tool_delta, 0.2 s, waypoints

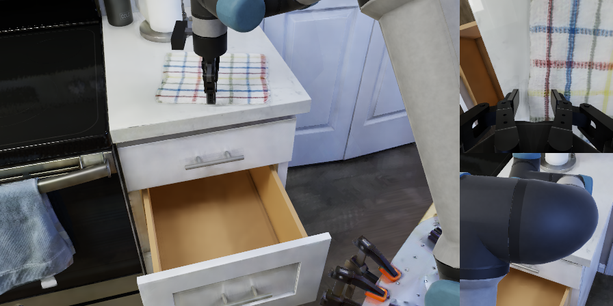R -43 552 843, 0 100 0, 3 0 100, 42. Camera 584, 0 66 75, 100 0 0

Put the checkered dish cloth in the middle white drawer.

R501499505500500500501
